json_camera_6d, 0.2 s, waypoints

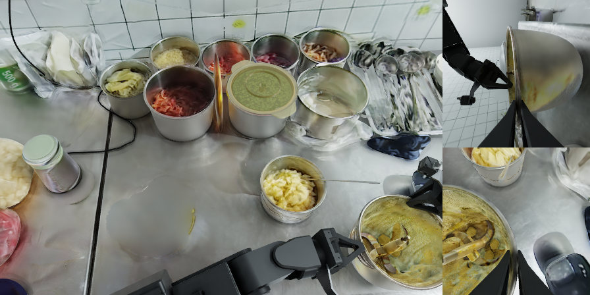R 406 114 706, -46 26 85, 47 -74 48, 10. L 263 194 646, 96 -7 28, -19 58 79, 6. Camera 790, 0 -56 -83
{"right": {"position": [0.406, 0.114, 0.706], "rotation": [-0.752, -0.624, -0.214, 0.472, -0.736, 0.485], "gripper": 0.010}, "left": {"position": [0.263, 0.194, 0.646], "rotation": [0.215, 0.814, -0.539, -0.195, 0.577, 0.793], "gripper": 0.006}}

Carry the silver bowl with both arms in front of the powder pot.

{"right": {"position": [0.414, 0.121, 0.717], "rotation": [-0.743, -0.640, -0.196, 0.492, -0.720, 0.489], "gripper": 0.000}, "left": {"position": [0.270, 0.199, 0.657], "rotation": [0.214, 0.816, -0.538, -0.204, 0.576, 0.792], "gripper": 0.000}}
